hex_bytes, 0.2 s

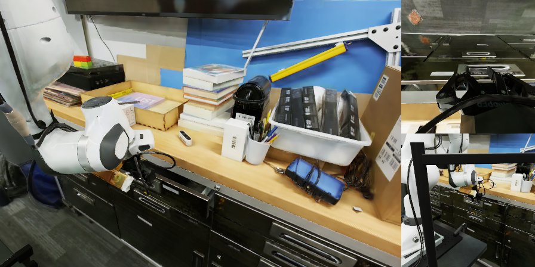R -179 486 543, 16 95 28, -87 0 50, 53. Camera 732, 2 47 88, 100 -5 0

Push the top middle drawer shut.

7B18018197FE7DD802616
